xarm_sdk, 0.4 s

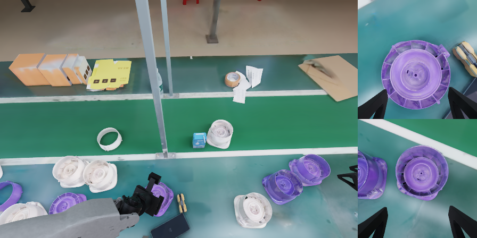R 395 -609 202, 48 24 -84, 43 -90 -1, 71. L 322 173 123, 39 -19 -90, -43 -90 0, 70. Base. Head 0 55. Camera 162 61 907, 58 1 -82, 0 -100 0
right.set_servo_cartesian([394.6, -608.9, 202.2, -179.6, -32.3, 25.3])
right.set_gripper_position(667)
left.set_servo_cartesian([322.2, 173.4, 122.7, 179.9, -25.8, -25.7])
left.set_gripper_position(666)
base.move(0.0, 0.0, 0.0)
head.move(0.0, 55.1)

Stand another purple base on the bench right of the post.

right.set_servo_cartesian([394.4, -609.1, 202.1, -179.6, -32.3, 25.3])
right.set_gripper_position(678)
left.set_servo_cartesian([321.2, 178.0, 122.0, 179.9, -25.6, -25.6])
left.set_gripper_position(675)
